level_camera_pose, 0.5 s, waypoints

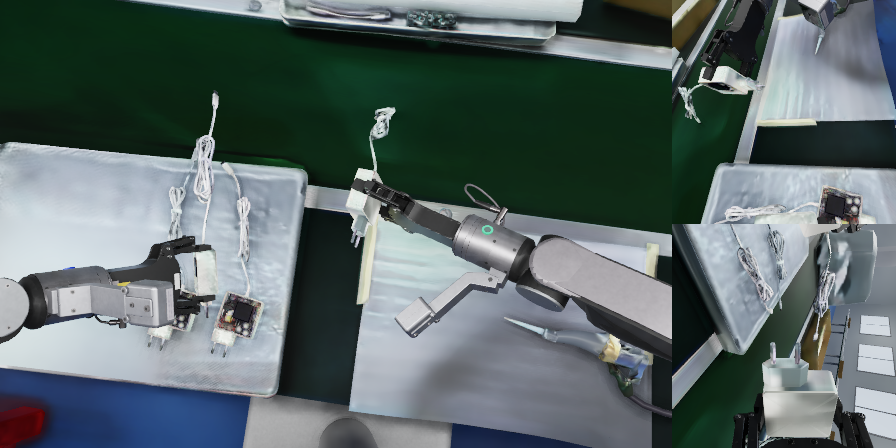R 46 803 211, -80 36 48, -30 -93 19, 59. L -178 801 106, 66 71 23, 4 28 -96, 59. Camera 981, 0 98 21, 100 0 0
R512701303420536548470407519059 L455700276566571523504528404059

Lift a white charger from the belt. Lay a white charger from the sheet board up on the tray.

R490701283404485524518402511018 L416699277516598514493515401019
